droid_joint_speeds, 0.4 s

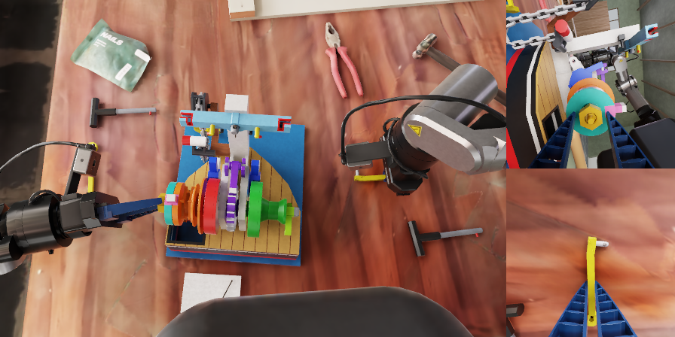R joints -62 -68 66 -90 101 -72 40, 399 -296 13, 2 0 -100, 100 -1 2, 8. L joints -28 58 -49 -70 -7 -75 -42, 335 135 134, 13 -99 5, -19 3 98, 40. Camera 134 -7 775, 37 -3 -93, -7 -100 0

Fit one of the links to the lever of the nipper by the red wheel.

[-0.07, -0.09, -0.05, -0.10, -0.08, -0.11, 0.03, 1.00, 0.00, 0.00, 0.00, 0.00, 0.00, 0.00, 0.00, 0.60]
